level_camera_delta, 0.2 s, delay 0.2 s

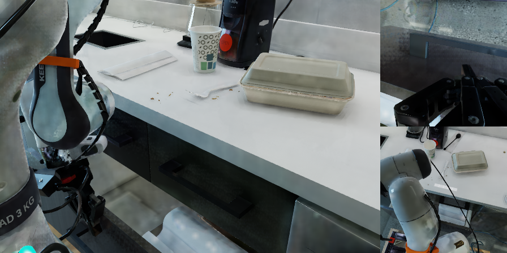R -209 557 579, 28 94 -21, -74 35 57, 0. Camera 309, 0 46 89, 100 0 0

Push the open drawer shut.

R549484555517475480501
